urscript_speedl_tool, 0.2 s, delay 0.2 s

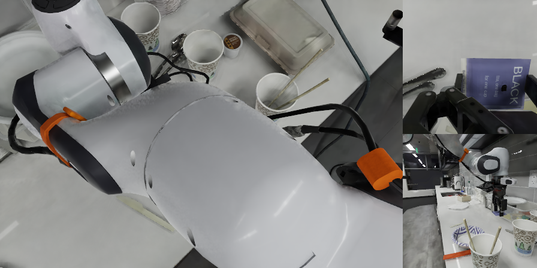R -193 693 306, -4 100 -1, -85 -4 -52, 77. Camera 768, 0 95 33, 100 0 0

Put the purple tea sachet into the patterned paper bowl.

speedl(in_tool([0.002, -0.001, 0.001, -0.03, 0.01, 0.01]), a=5)
rq_move(64)
